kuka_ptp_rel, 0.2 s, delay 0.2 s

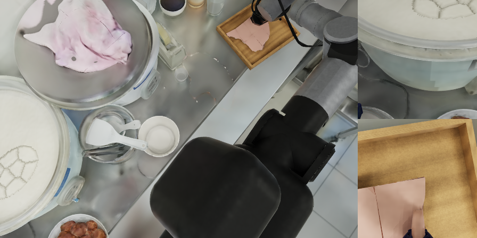R joints 7 -88 11 -72 -77 49 -75, 242 -722 67, 19 -39 -90, -46 -85 27, 9. L joints 45 67 59 -123 110 50 118, 346 404 300, 76 -33 -57, -41 -91 -2, 103. Camera 117 -4 1072, 14 -19 -97, -80 -60 0

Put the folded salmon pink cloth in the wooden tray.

R: PTP_REL {A1 -2.28, A2 1.59, A3 1.27, A4 2.69, A5 1.64, A6 0.03, A7 -0.41}
R: GRIP(0.0)
